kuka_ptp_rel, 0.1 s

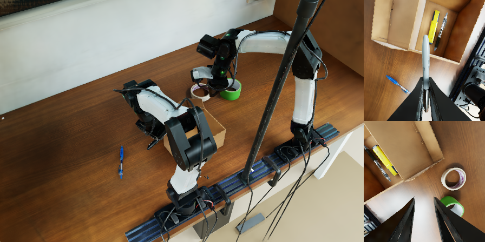R joints 29 103 84 -62 -5 -38, 322 -59 143, 10 17 -98, 90 -43 2, 36. L joints 3 78 61 -72 15 71, 226 218 149, 2 -25 -97, -92 -38 8, 10. Camera -395 496 1045, 55 -32 -77, -50 -86 0

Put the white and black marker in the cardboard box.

R: PTP_REL {A1 -0.53, A2 1.09, A3 0.00, A4 1.01, A5 0.31, A6 1.26}
L: PTP_REL {A1 -3.28, A2 -0.17, A3 -0.28, A4 0.64, A5 -0.12, A6 -2.23}
L: GRIP(0.0)
